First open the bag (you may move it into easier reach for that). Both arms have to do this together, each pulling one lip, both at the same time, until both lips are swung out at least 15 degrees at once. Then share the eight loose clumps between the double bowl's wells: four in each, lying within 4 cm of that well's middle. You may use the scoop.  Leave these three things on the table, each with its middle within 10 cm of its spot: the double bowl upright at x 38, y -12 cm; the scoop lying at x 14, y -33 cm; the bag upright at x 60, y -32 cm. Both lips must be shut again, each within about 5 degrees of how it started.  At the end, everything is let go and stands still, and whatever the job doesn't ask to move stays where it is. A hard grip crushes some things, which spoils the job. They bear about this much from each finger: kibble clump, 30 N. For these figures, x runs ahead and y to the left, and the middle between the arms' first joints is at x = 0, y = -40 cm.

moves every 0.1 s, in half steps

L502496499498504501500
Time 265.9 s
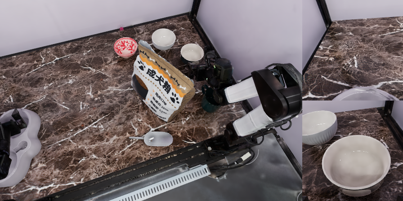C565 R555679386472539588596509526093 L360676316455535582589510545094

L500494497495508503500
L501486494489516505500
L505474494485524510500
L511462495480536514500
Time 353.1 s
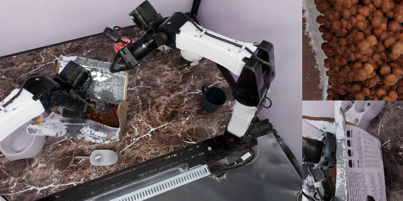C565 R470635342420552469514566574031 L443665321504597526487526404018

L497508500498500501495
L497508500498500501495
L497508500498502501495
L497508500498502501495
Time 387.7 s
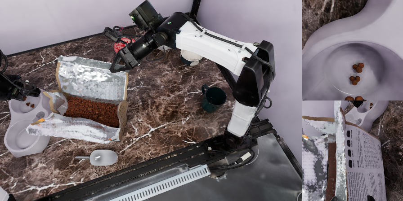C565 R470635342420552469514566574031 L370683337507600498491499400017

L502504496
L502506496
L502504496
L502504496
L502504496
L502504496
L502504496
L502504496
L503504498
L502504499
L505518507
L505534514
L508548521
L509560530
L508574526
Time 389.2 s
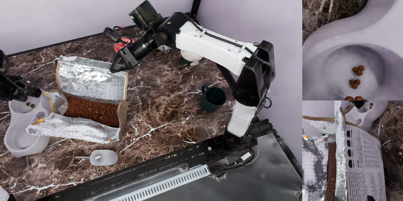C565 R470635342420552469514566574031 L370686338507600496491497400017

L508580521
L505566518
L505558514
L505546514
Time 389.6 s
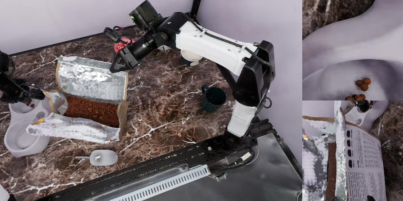C565 R470635342420552469514566574031 L370692339507600497491498400017

L505538514
L507536510
L507534507
L508534504497500500514
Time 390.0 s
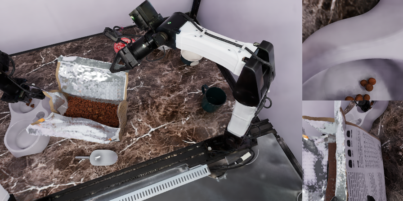C565 R470635342420552469514566574031 L370693340507600499491499400019

L508534504497500500511
L507532503497500500507
L507522503
L502508503
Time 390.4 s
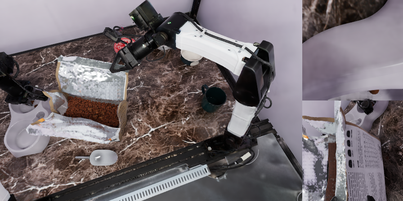C565 R470635342420552469514566574031 L371697340507600497491497400028

hold
L502482503
L504466502
L510428500
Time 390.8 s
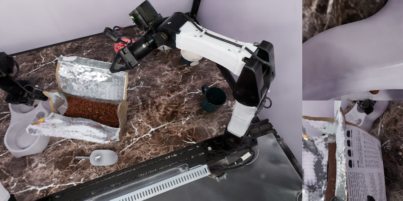C565 R470635342420552469514566574031 L371697340507600496491497400028

L517388496504500499500
L531352493508502497500
L545330481512502496500
L537352479510500498500
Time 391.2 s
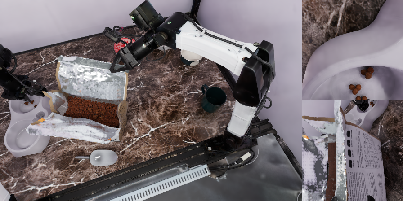C565 R470635342420552469514566574031 L375685340507600497490498401028

L532376480510500498500
L525408483509498496500
L514438485505498497500
L511448488505498497500
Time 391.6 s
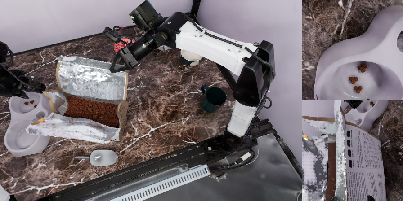C565 R470635342420552469514566574031 L378677338508600499490500400028

L506448491506500498500
L505448494508500497500
L505448494509500499500
L505448497509500499500
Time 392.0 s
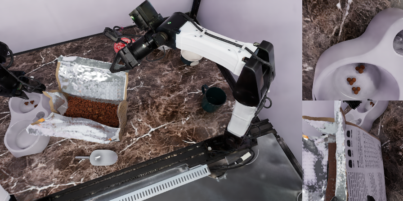C565 R470635342420552469514566574031 L378676338508600499490499400028

L503452498509500499500
L502464499506500498500
L501484502
hold
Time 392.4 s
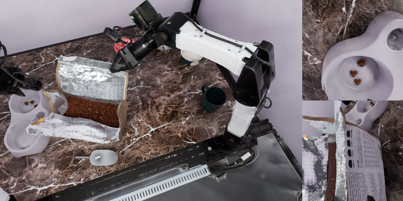C565 R470635342420552469514566574031 L379669337509600503490504401028

L498510501
L498510501
L497510502
L497510502
L498510501
L498510501
L498510501
L498510501
L498510501
L498510501
L498510501
L498508501
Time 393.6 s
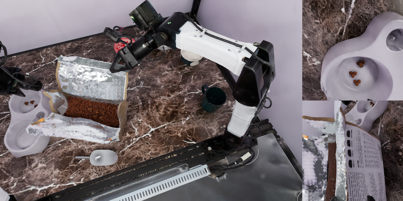C565 R470635342420552469514566574031 L379669337509600502491503401028

L498506501
L498504501
hold
hold
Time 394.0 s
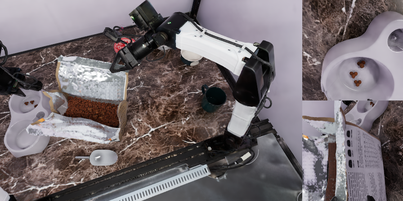C565 R470635342420552469514566574031 L379670338509600502491503401028

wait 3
L518474490503500500500
L537444484506502498500
L563408475510502498500
L586370466517504496500
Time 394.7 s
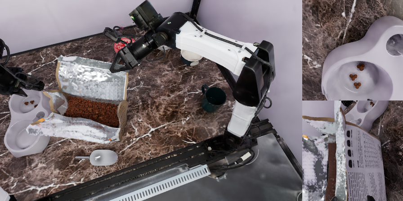C565 R470635342420552469514566574031 L383668337509600502490503401028

L573378468517502496500
L575368464518500495500
L576370461517498493500
L597376454516498491500
